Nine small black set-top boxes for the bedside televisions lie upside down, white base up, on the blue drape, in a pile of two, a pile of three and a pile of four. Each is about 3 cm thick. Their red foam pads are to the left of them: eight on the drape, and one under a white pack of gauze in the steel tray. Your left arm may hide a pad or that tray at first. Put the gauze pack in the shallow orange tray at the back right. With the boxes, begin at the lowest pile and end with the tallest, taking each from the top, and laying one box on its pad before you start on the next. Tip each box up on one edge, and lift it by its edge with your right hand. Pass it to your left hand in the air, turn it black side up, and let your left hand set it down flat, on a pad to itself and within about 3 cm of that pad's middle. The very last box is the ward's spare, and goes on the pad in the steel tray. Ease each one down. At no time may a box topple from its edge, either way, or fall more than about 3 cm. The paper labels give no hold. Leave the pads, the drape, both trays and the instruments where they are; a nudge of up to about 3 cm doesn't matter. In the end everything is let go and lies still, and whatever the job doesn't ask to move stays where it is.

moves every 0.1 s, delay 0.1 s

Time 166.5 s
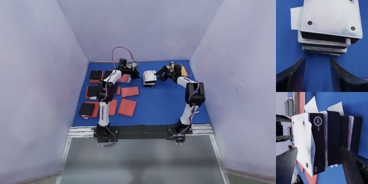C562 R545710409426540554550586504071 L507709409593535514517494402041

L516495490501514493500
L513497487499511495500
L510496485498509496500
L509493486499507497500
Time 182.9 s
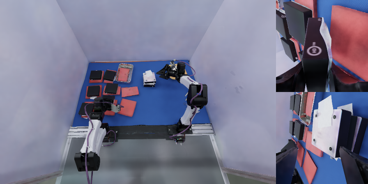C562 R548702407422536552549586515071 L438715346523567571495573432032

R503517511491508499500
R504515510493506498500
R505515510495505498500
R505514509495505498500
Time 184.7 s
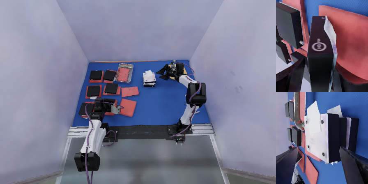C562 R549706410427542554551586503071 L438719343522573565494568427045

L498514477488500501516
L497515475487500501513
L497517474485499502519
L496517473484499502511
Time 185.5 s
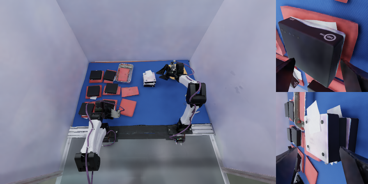C562 R549706410427542554552586504071 L437728331521585548493550414077

L499463486505500499500
L500453485507500499500
L502465485504501498500
L513478495495503493493
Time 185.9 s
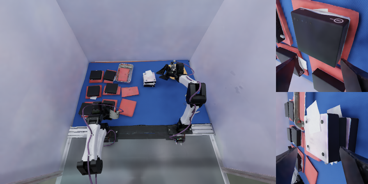C562 R549707410427542554552586504071 L436717329519581555492557418078

L522486508490503489493
L528483518489504487495
L533482528491503484500
L534482534493501482500
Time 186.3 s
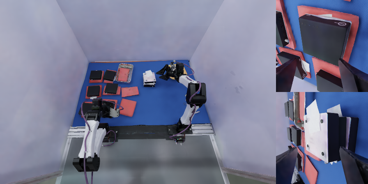C562 R549707409427542554552586504071 L440713331525585547492550414071

L535482537494500481500
L531485531496500484500
L532485531496500483492
L534485532496501482492
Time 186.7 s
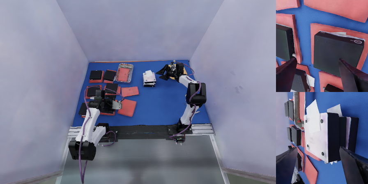C562 R549707409427542554551586504071 L447712341536585539497543410070

L538483536495501481494
L534484532496502483500
L535488530495502483500
L535487530494502482500
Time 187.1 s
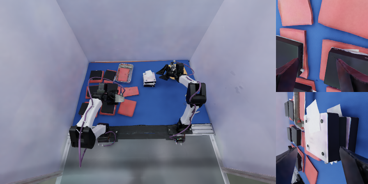C562 R549707409427542554551586504071 L454711351546582534501538407064

L540484535494502480500
L535486530495502482500
R500501501 L536488528494502482494
R499504502 L537488527493503482494
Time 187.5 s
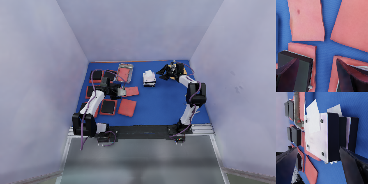C562 R549707409427542554551586504071 L462710361556577530505533406063

R498507503 L542487533492504481500
R498507503 L536489527493503483500
R498511504 L536489525493503482500
R497515505 L537489525492503482500
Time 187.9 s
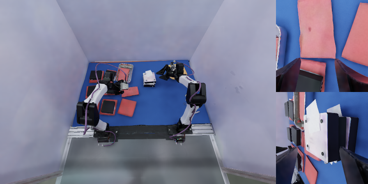C562 R549707409427541554551586504071 L470710371565572525507526404058

R496519506 L541488531491504480500
R495520506 L537489526492504483500
R494523506 L537491523492503482494
R494525505 L538490523491503482494
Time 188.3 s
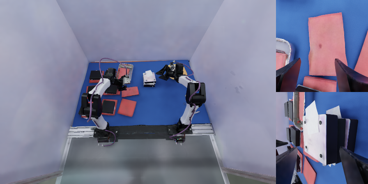C562 R548709410427541554551586506071 L478711380574564520509520402057

R494525506 L542489528490504480495
R496522506 L536490524492504483500
R496520506 L536492522491504483500
R497517506 L537492521490504483500
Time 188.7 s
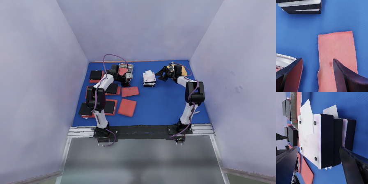C562 R547712410426541554551586506071 L486711390582556516510513401052

R496517505 L542491527490505481500
R497517505 L536492521491505483500
R498517505497502500500 L535496518491505484491
R499515505497502500500 L533495515491504485491
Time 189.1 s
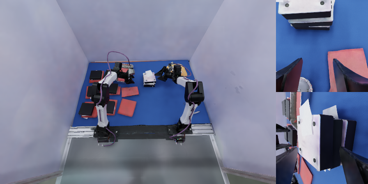C562 R546713410426540553551586507071 L495713399588546511509506401051

R500514505497502500500 L534494517492504485494
R500513505498502500500 L532495514492504486500
R500513505498503500500 L527495510493505488500
R500511504498502500500 L521492506494504490500
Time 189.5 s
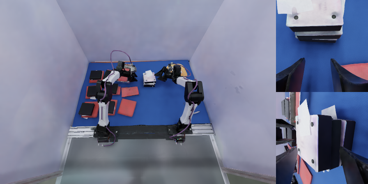C562 R546715410426540553551586507071 L502715405592538509509501400044

R500507503 L518492503496504491500
R500502502 L517493500496504493500
L517496500496504493500
L517499500496504494500
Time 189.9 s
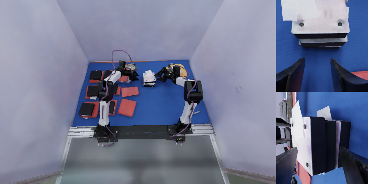C562 R546717411426541554551586504071 L505715408594534508509499400044

L516500499496504494500
L515499499496504495500
L514497500497504495500
L512494499498504495500
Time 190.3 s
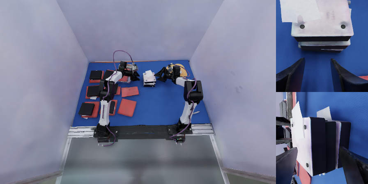C562 R546717411427541554551586504071 L507718409594532507509496400044

L510494497498504495500
L509494495497504496500
L509494495497504496500
L508495494497504497500
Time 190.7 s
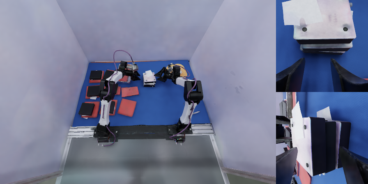C562 R546717411427541554551586504071 L508717410595531507509497400044

L508495494497504497500
L507496495497503497500
L505498495497502498500
L502501496497501499500
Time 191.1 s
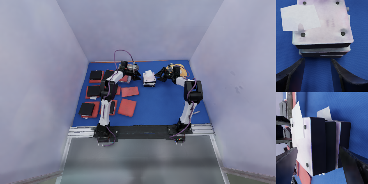C562 R546717411427541554551586504071 L510716409596529504506496400044

hold
hold
hold
hold
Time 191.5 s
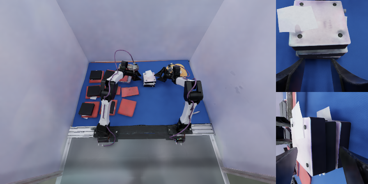C562 R546717411427541554551586504071 L510716409596528503505494400044

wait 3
L505499501501499501500
L511497502
R500498500 L520497503502497502500
R500497500500500501500 L527497505504495503500
R501493500499500504500 L530499508505493504500
R501490500499500506500 L529500510506492504500
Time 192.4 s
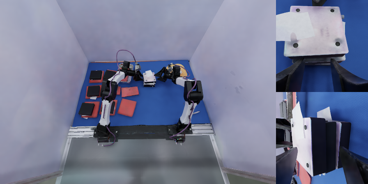C562 R546717411427541554551586504071 L516715407596529503505493400044

R502485500498499509500 L523501511505491504500
R503480500499499512500 L520501511505492504500
R501476501499498513496 L512501511505493503500
R502475501499499514500 L505501511504494502500
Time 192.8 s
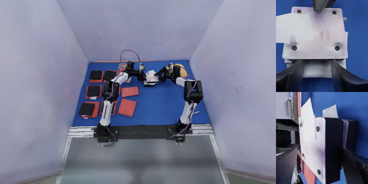C562 R545715411424538553546589503071 L523715408595531507508495400044

R493475499499497513489 L501501510504496502500
R485477497499497512492 L499500509504497501500
R480483497500497508484 L498500508504497501500
R475489496500497505489 L497501507503498501500
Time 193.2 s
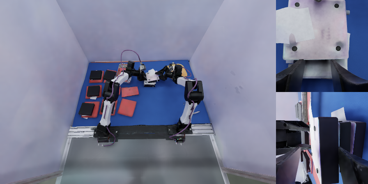C562 R545710412422532553538593501060 L524715408594532508510496401044

R479496496501497501478 L496501507503498501500
R487502498501499498485 L495501507503498501500
R497504501502501497474 L493500507503499500500
R502504502502501497483 L492500506
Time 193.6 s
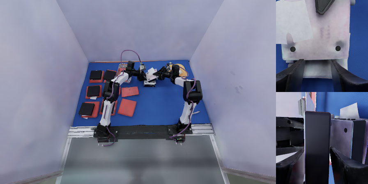C562 R539710411419531551537593502036 L523715408594532508510495401044

R499496501502501489483 L493500506
R495489500503501481484 L494500505
R491481499503501475484 L494500505
R489474496505501471484 L495499504
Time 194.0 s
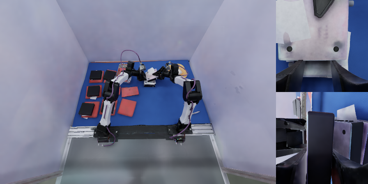C562 R538710412422538550545589502032 L523716409594532509511495401044

R490471494505501469490 L498498502
R491471491504501468490 L500498501
R496472489507497477490 L495491499
R502472487510492486490 L488485497
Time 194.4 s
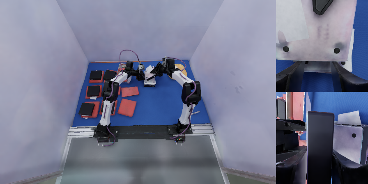C562 R533704413435555553568573507032 L521716410594533510512496401044

R505470482514487494490 L479475492501501500500
R507466480517483498490 L470466488
R504466482516485500490 L471464489
R503468476517483501490 L468455488502500500500
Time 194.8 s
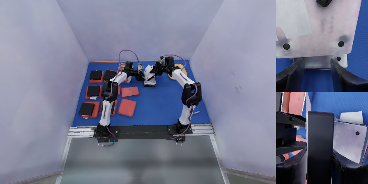C562 R532699410434556551572566521032 L518715408594533507509495401044

R502472473518482501490 L468454485
R502479476516485501490 L475465483
R499477473518484502490 L474466478500501501507
R497475470521482503490 L473466474499501501507
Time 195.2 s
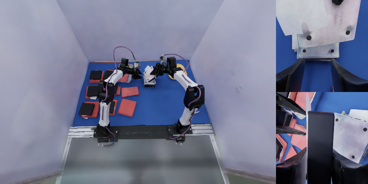C562 R532695403427551546568563538032 L511704405594532508509498400044

R498477474518485503490 L476472477498500501505
R495477470520483504490 L474468474
R493478467522482504490 L474465471500500501500
R494484469519484503490 L478473474
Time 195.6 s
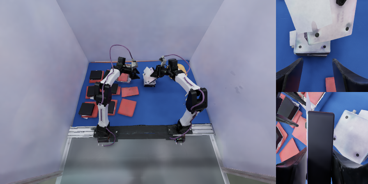C562 R531692396421544542561558555032 L506697400594533507508498400050

R492484466520483503490 L478469471499500501507
R489483464522481503490 L477469468499500501507
R489487467519483503490 L480477471497500501505
R487488464520482503490 L479474467
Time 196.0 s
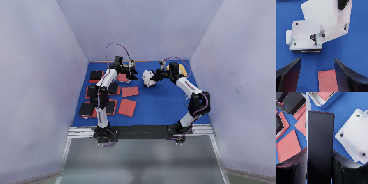C562 R530691387415538536551550570032 L501689393594534507507499400056

R487489463521481504490 L480472464
R490492468518484503490 L483479467498500501500
R488492466519482503490 L483476464498501501507
R487492466521481503490 L484475461499501501507
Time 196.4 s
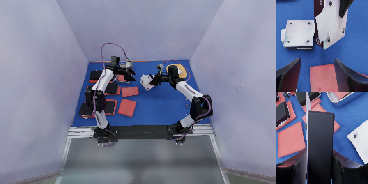C562 R526691378409532527539540583032 L497682386594535506507500400057

R489494470517484503490 L485483466497500501505
R488496469518483503490 L486483461497500500505
R488496472519482504490 L488483460497500500505
R490498475517484503490 L490488464497500501500
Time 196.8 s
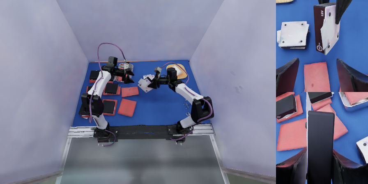C562 R522691371406528518526528592032 L495677377593535505505500400066

R490498477516484503490 L495492466497500501508
R491497481515486503490 L500498469498501501507
R492499482514487503490 L503505470497501501505
R494501484512488503490 L504505475
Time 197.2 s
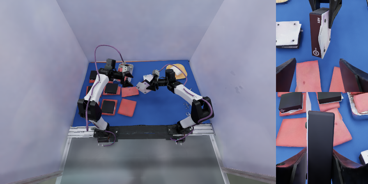C562 R519691367404525509513516598032 L493675368593536504505500400074

R496502486509490502490 L504501482
R497502488507491502490 L504501489
R497503490506492502490 L504503493
R497504490504493501490 L504506495499498502500
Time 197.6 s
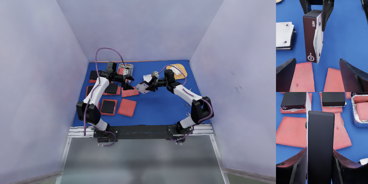C562 R517691365403523504505507600032 L495676364594535502503499400074

R497505491504493501490 L504508495499498502500
R497506492503493501490 L504507496499498503500
R497506492502493501490 L503507497499497503500
R498505493501495501490 L501505497499497503500
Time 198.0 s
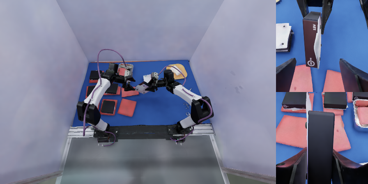C562 R516691364403523501501501600032 L498678362594535501501499400074

R499503493500496501490 L499503498499497503500
R500501494499497501490 L497502499499496503500
R500501494499497501490 L497501498500497502500
R500502494499497501490 L497501498500497502500
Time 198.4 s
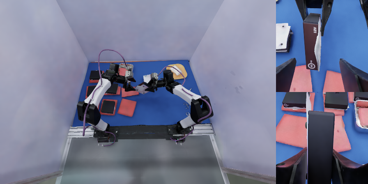C562 R516692364403523499499500600032 L498678362594535501501499400074

R500502495 L497501498499497502500
R501502496 L497501498499497502500
R501503497 L498500499
R501503498
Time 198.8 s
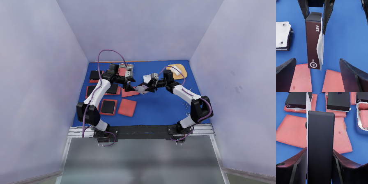C562 R515691363402521497497500600032 L498678362593536503503499400074

R501504499
R501504499
R501504499
R501503499
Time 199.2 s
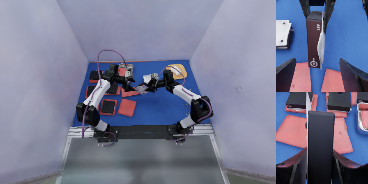C562 R515691362402521496496500600032 L497678362593537504505498400074

R501502500
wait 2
R492494501502500501490 L505503501503501502500
R483487501505500503490 L510505502505501505500
R476480501508500506490 L513507503508500507494
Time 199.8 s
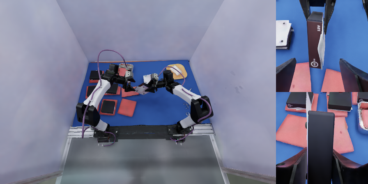C562 R515692362402521496496500600032 L498679362593538503504499400074

R472473504510502508490 L514508506509500508494
R478475507509503507490 L509506508509498506479
R484479509507504506490 L505504509507498505483
R491485509504505504490 L502503509506498503472
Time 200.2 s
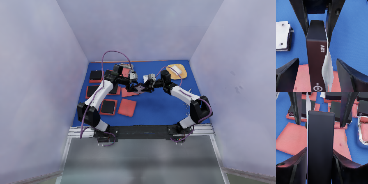C562 R508687360402516494493493599032 L503680361590543504502505400058

R494488509503505503490 L500502507504499502483
R495491508502504502490 L500500506504499502472
R496491506502503502490 L500500505503499501483
R496491504502502502514 L500500505503499501484
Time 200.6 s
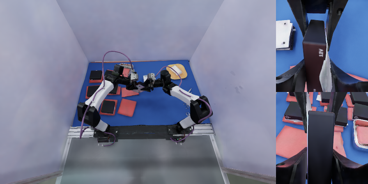C562 R507685361401515497495491599032 L503681362589544506503506400032

R497491504502502502500 L500500505503499501485
R498490503502502502519 L500500505503499501485
R499490503501502502508 L500499503
R509481503501502502521 L493499501
